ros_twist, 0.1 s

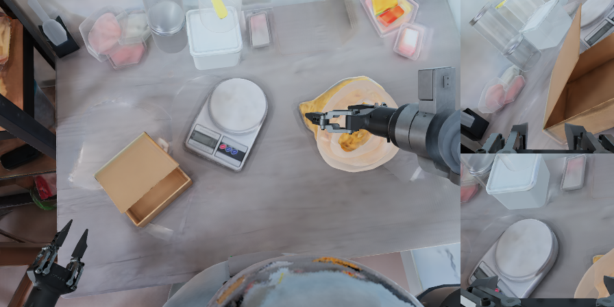R 366 -194 227, 51 40 -76, 16 -92 -37, 103. L 223 325 133, 88 -34 -34, -48 -52 -70, 37. Camera 107 31 929, 28 -4 -96, -14 -99 0

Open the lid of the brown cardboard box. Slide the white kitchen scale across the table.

right_twist: {linear: {x: 0.023, y: 0.241, z: -0.091}, angular: {x: 0.27, y: 0.48, z: 0.05}}
right_gripper: {position: 0.103}
left_twist: {linear: {x: -0.040, y: -0.154, z: 0.012}, angular: {x: 0.44, y: -0.44, z: -0.29}}
left_gripper: {position: 0.037}
